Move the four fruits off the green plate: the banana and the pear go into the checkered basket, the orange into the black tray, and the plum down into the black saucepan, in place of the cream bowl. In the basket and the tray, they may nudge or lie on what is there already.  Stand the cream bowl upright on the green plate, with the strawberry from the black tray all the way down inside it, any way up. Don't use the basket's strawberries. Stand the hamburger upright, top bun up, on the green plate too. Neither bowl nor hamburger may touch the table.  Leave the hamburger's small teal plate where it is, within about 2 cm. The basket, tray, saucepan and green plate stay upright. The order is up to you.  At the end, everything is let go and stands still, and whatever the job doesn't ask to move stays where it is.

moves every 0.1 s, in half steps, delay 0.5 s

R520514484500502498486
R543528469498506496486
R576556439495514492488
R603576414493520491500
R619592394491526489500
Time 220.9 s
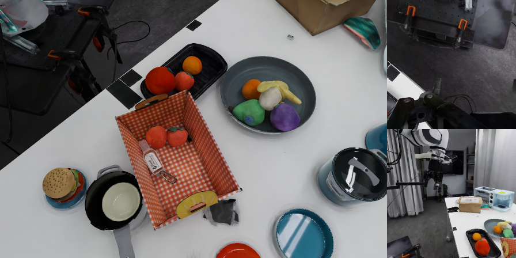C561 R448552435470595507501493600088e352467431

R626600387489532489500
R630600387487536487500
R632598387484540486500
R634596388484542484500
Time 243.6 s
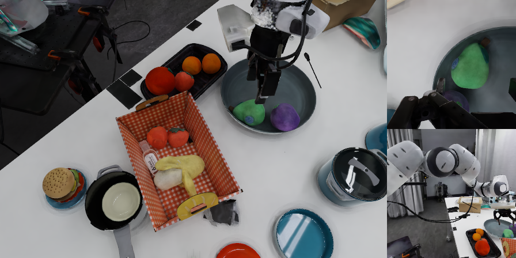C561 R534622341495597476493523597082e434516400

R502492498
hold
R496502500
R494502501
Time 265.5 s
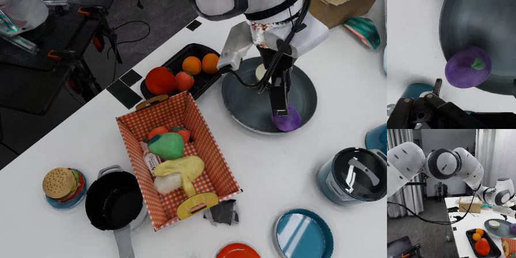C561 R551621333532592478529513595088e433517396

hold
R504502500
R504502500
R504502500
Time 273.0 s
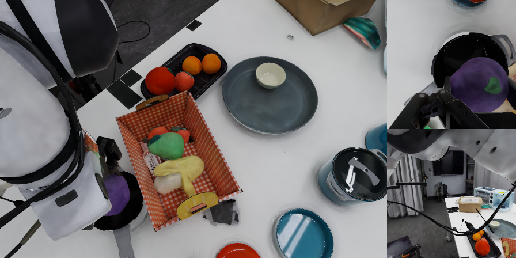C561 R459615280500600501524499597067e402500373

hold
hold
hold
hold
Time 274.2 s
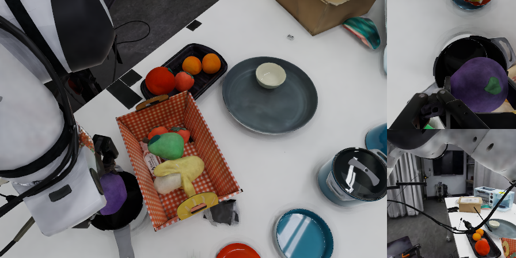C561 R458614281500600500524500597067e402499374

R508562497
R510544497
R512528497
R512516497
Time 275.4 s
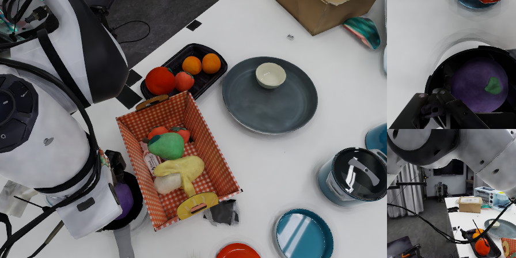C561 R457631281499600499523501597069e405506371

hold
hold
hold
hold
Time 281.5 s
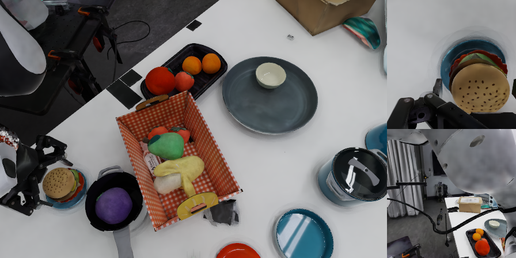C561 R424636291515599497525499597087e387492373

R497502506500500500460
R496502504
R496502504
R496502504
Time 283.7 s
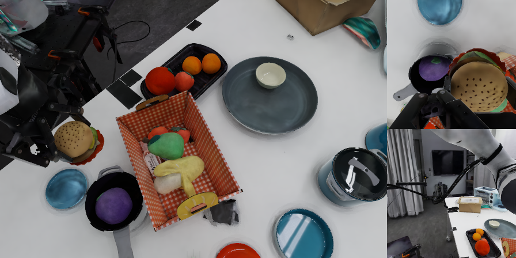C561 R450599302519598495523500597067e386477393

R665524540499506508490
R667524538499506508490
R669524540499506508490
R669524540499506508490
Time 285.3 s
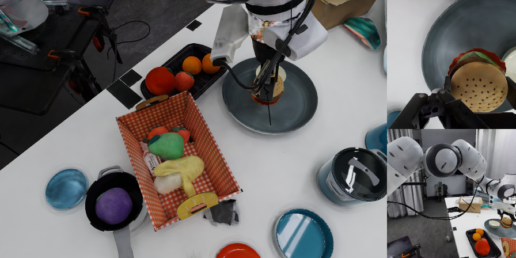C561 R543621343518598500523496597067e430515393

R501500476491506505490
R501496476491506505490
R502498478491506505490
R500500478491504505490
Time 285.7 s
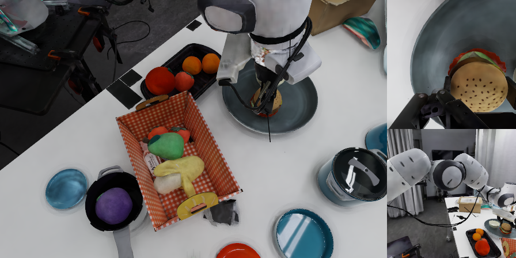C561 R545633343517599500524496597067e434526391

R498502484492504505490
R499502490496502504490
hold
hold
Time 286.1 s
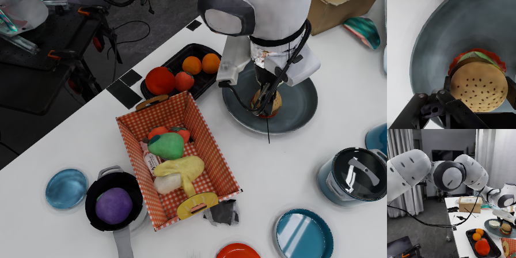C561 R545634342517599500524496597067e434527391

hold
R496498502
R496500502
hold
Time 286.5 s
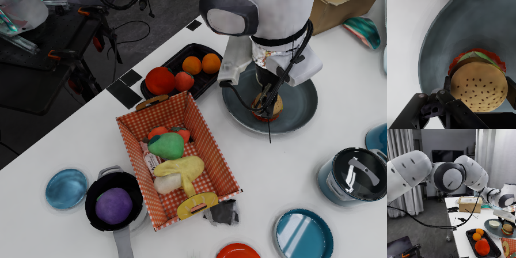C561 R545634340516599496526500597067e434528392

hold
hold
R498498502500500500519
R498498502500500500519
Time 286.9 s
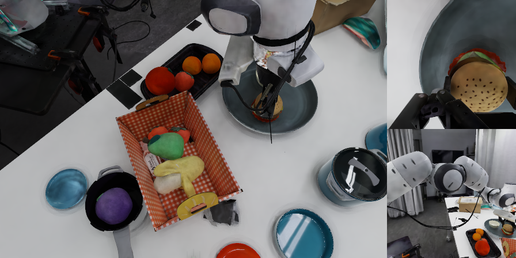C561 R545634339515599496526500596067e435529392

R498498502500500500519
R498496502500500500513
R492470505
R489444507
R464418518500492502500
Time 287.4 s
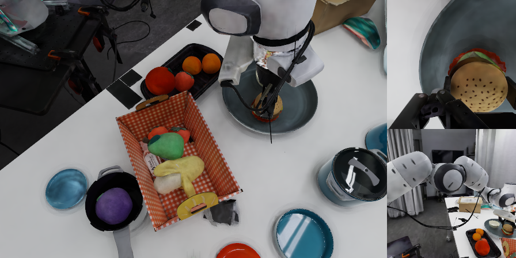C561 R545634340515599496526500596070e435529392

R435402529501484506500
R385416551499468510500
R345432568499456512500
R312460583500446514485
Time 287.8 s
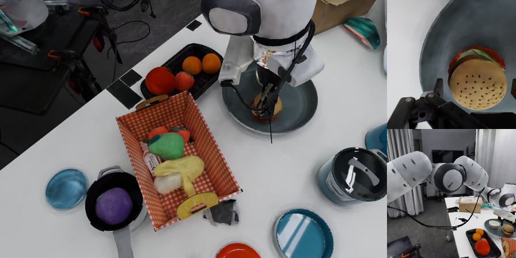C561 R546633339515599496526500596086e434528392

R297480593500440514485
R284500601500436514487
R280510605499436512500
R305520594499444508500
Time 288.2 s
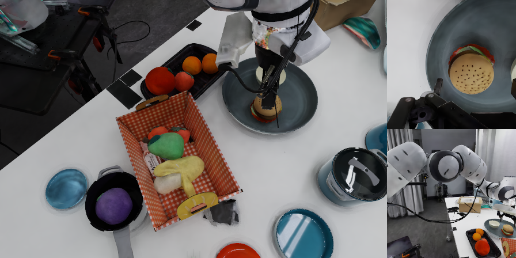C561 R540622341514599495520502598086e430516393

R332526581498452504500
R380532560498464500500
R418536541498474496500
R456522525497482494500
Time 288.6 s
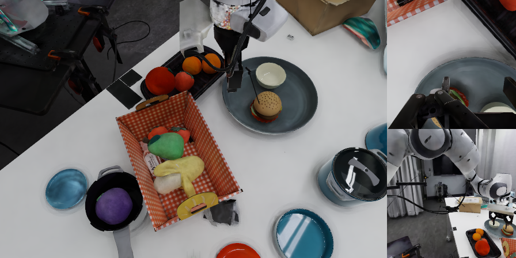C561 R516619351505600498493503600071e420497397

R479506512499488494500
R494494505499490494500
R502486502499492492500
R504486502499492492500
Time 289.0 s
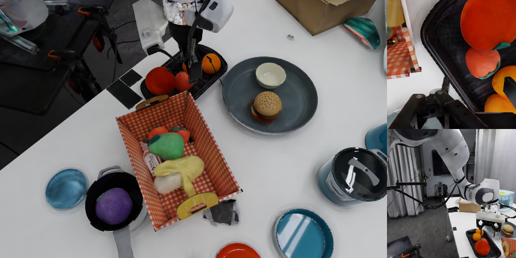C561 R494625361500600499473501596071e411487400

R502486502499494492500
R500488502499494494500
R498492502
R498496502
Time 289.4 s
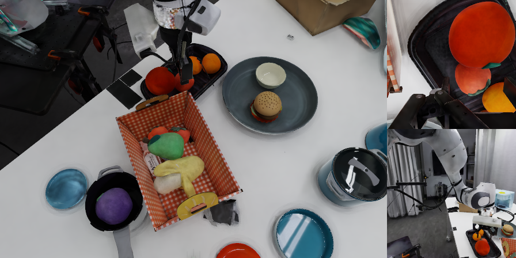C561 R489629363499600498470501595071e410486401

hold
hold
hold
hold
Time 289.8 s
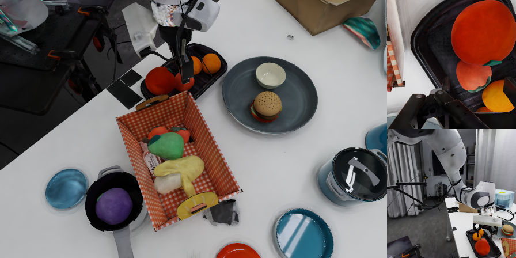C561 R490628363502600498467503594071e409485401

hold
hold
hold
hold
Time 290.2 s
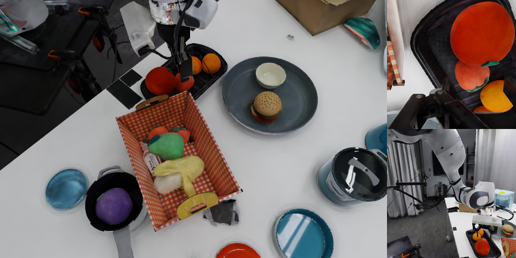C561 R489627363503600498466503594071e408485401

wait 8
R508530497
R513558494500496500500
R510578497
R504586498
R502564496
R503536494
R507512491
R507498489
R505496491
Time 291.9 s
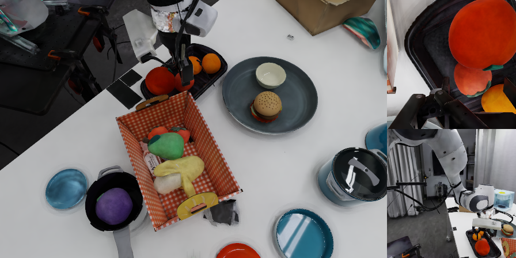C561 R490633364503600499466502594071e411487399

hold
R496502500500500502460
R496504502500502502460
R496504502500502502460
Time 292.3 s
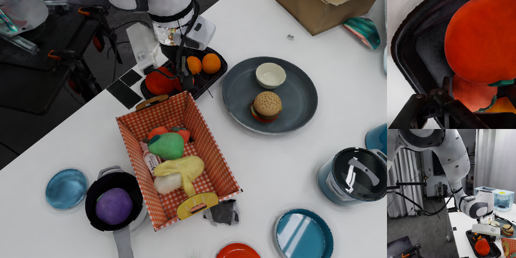C561 R490640364503600499466502594071e414491397

R496504502500502502460
R496504502500502502460
R496504500500502502460
R496502500500502502460
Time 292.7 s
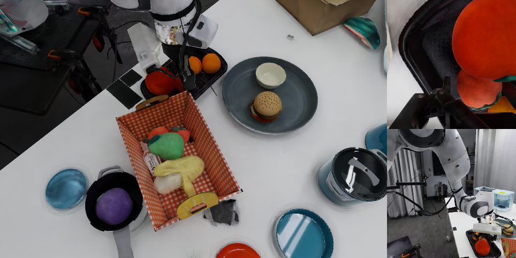C561 R491639363503600498464503593064e414491397

R498502500500502502460
hold
hold
R501476506
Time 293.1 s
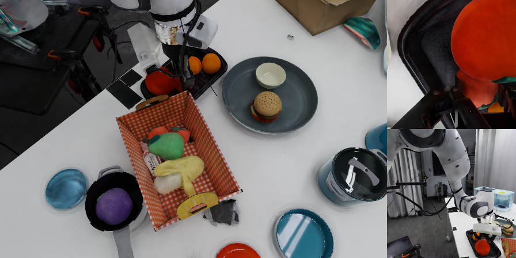C561 R490640363503600498464503593043e415492397

R505452509
R518408514
R530368517
R557346520502502496490
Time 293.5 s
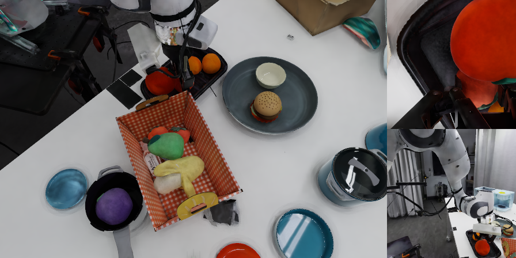C561 R490640363503600498465503593043e415492397

R577340522504504496490
R613374522505506493490
R645412520507508493490
R673464515509510493490
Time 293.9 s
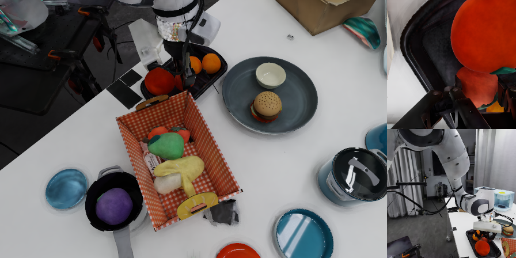C561 R491636363501600497465503594043e414490399

R690504509511510493490
R700540504511510493490
R701562500511510493490
R681574498511508493490
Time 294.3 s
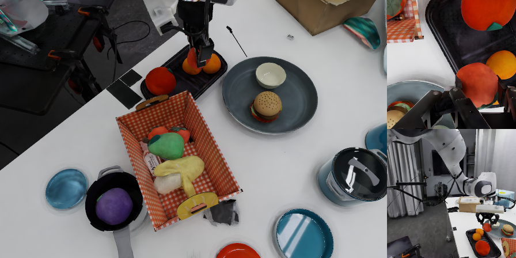C561 R503614364502600496466505594043e410485403

R661580496511506495490
R614574495509506495490
R576564498508504495490
R548540499507504493490
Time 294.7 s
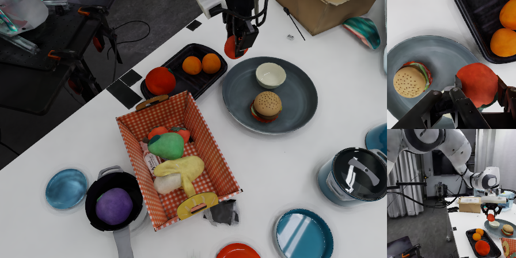C561 R526611365504600496470505595043e420495402

R530516501506502495490
R520498500506502495490
R516490502506502495490
R512492503506502495490
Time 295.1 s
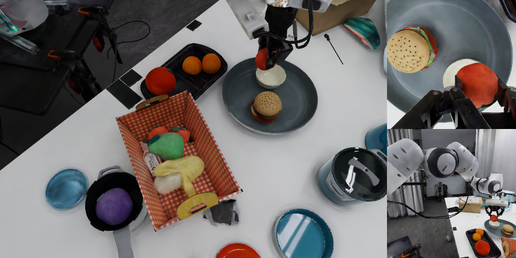C561 R545622365505600498472503596043e433515400

R509494505506500497490
R507498505506500497490
R504500504
hold
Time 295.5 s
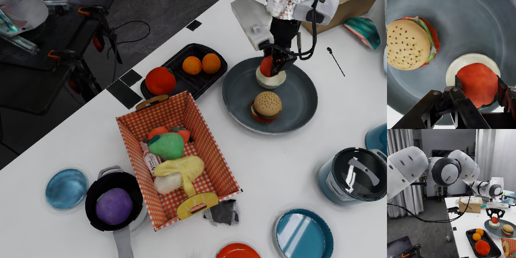C561 R548626365506600498473503596043e436522399

hold
hold
hold
hold
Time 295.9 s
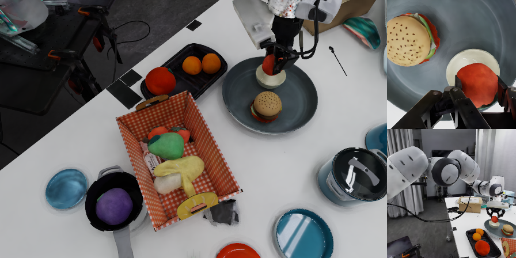C561 R550625365507600500475502597043e436523399

hold
hold
hold
R504516500500518500490
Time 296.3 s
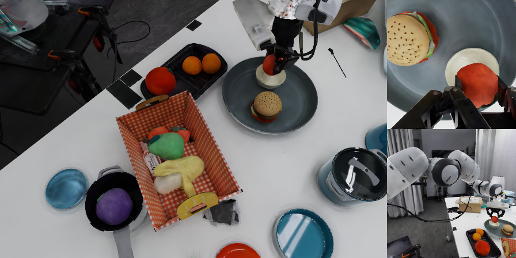C561 R550625365507600501474501597043e436523399

R508532497500534500490
R506546499500534500490
R504554502498524498490
R506540503498514498490
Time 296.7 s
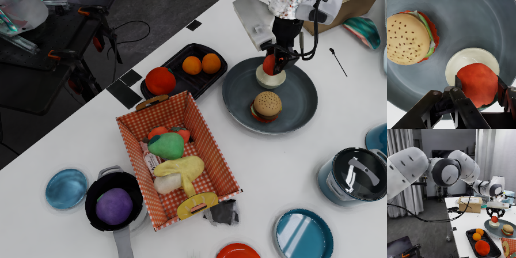C561 R550625365507600501473501596043e436523399

R508524501498510496490
R508508499498510496490
R510500499498508496490
R510498499498508496519
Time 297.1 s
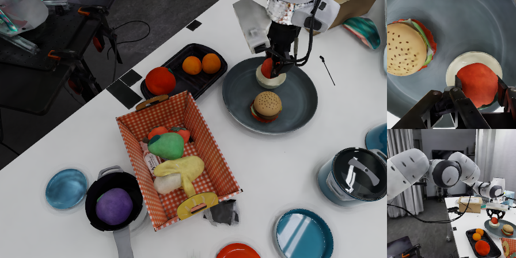C561 R549629365506600501483500598043e437525399

R508498499498508496519
R506498499498506498519
R502500500498504498513
hold
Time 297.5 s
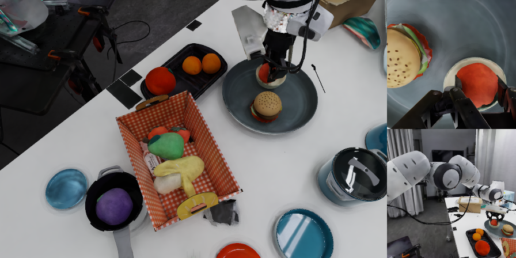C561 R549633365506600501485500599043e438527399

hold
hold
R496502500
R496502500
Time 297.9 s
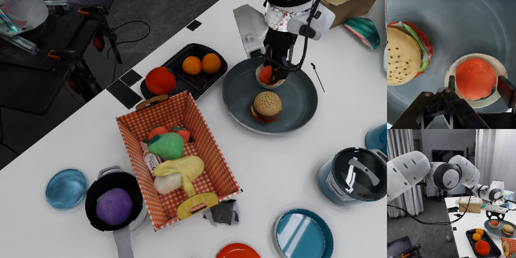C561 R550633365507600500488500599060e438527399

R496502502
R496502502
R496500500
R496500500
R496498498
R498496498
R498496498
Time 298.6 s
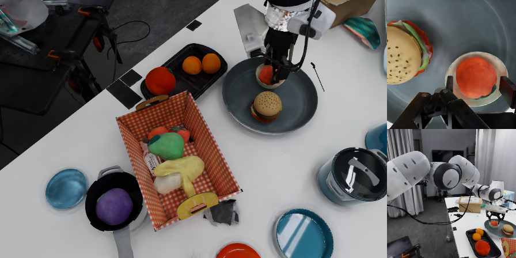C561 R551633365508600500488501599062e438527400

R498496500
R498496500
R498496500
R498496500
R498496500
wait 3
R492476503
R488450503
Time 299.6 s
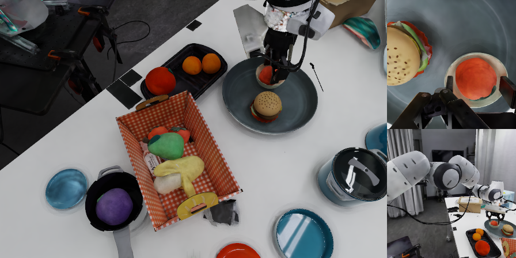C561 R550633365508600500488501599062e438527400

R479410506
R467376510
R451368515
R438370519
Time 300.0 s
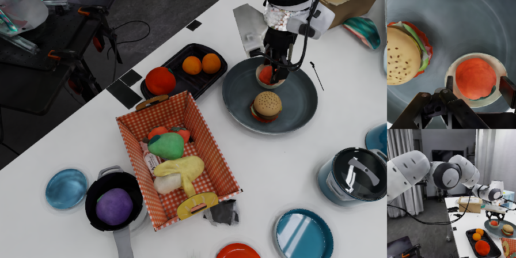C561 R550633365508600500488501599062e437526400

R442398519503500506500
R451426515505500506500
R467462512505500506500
R479486508504500504500
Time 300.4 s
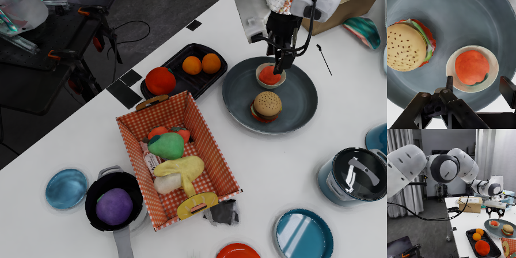C561 R550621366510600498488503599062e435518401

R489500507
R492504505
R498502504
hold
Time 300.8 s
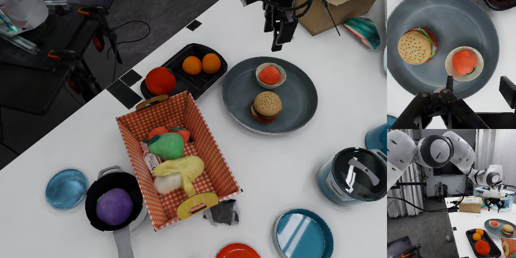C561 R544605367509600497488504599062e429505403

R502496502
R502496504
R503498506
R503498506
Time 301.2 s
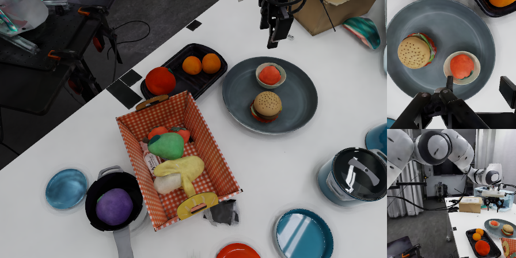C561 R542604368508600498488503599062e427503403

R505498506
R504498504
R504498502
R504500500
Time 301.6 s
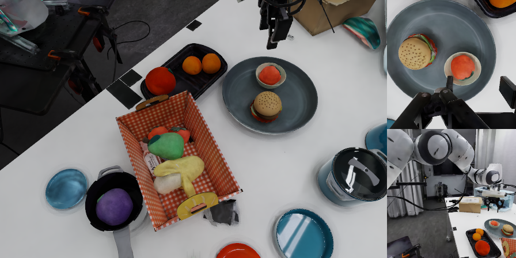C561 R541604367508600498488503599062e427503403

R504500498
R504500498
R504502498
R504502500
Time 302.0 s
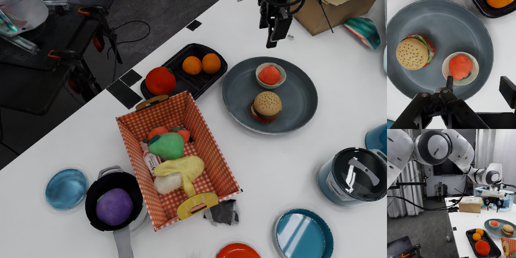C561 R541604368508600499489502599062e427503403

R502504500
R502504500
R502504500
R502504500
R502504500
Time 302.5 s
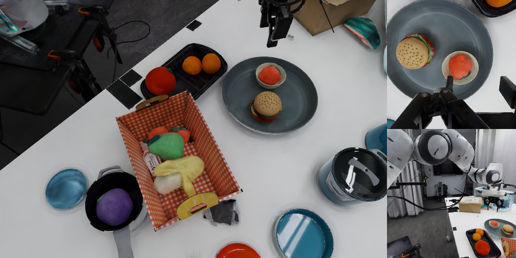C561 R542603368508600499489502599062e427503403

R502504500
R502504498
R504502498
hold
hold
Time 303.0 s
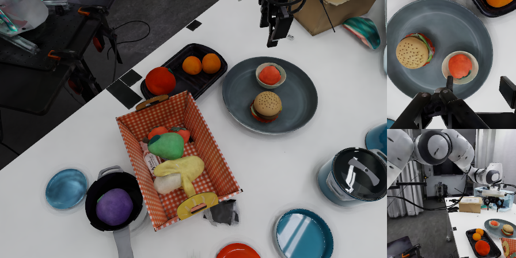C561 R542604368508600499488502599062e427503403

hold
hold
hold
hold
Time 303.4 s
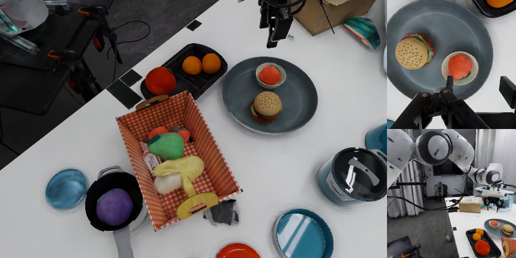C561 R542604368508600499488501599062e427503403

hold
hold
hold
hold
